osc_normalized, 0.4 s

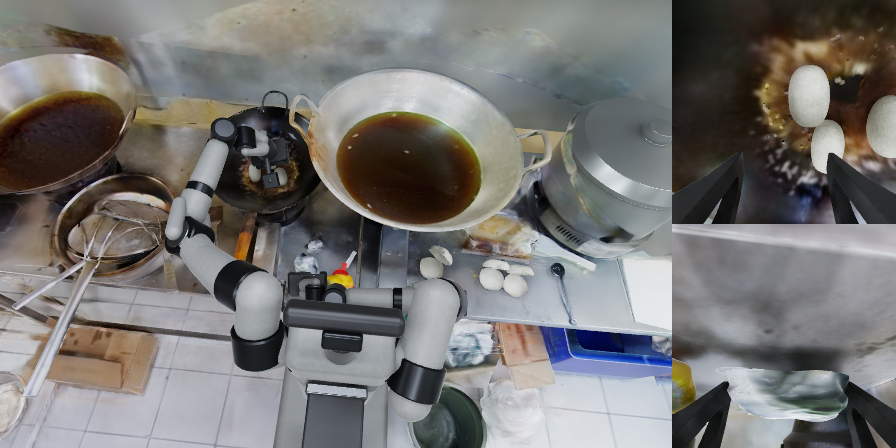R 298 115 31, 59 6 -81, -12 99 -1, 71. L 569 231 259, 34 -15 -93, -16 96 -22, 52. Camera -177 2 1185, 51 3 -86, 9 -100 1

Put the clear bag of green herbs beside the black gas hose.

[0.001, 0.000, -0.061, -0.004, 0.003, -0.001, -0.55, 0.000, 0.000, 0.000, 0.000, 0.000, 0.000, -0.15]
